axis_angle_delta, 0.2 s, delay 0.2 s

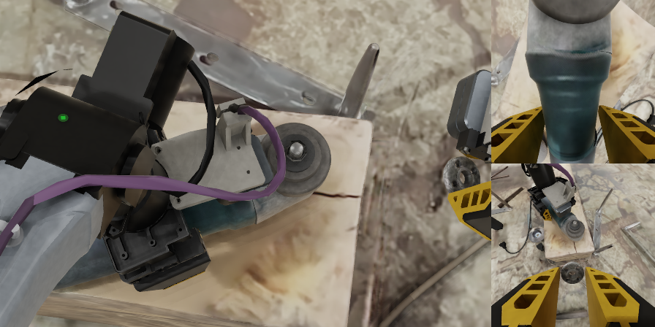R 405 -151 294, 19 70 -69, 96 -27 -2, 29. L 406 73 179, 8 -19 -98, -93 -37 0, 66. Camera 168 -1 1091, 29 1 -96, 1 -100 -1

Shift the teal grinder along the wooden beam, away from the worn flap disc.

right position: 0.0 0.0 0.0; rotation: 0.65 -0.34 0.68 0.2; gripper: 0.0
left position: -1.7 -0.1 0.2; rotation: 0.26 0.93 -0.26 1.6; gripper: 2.5
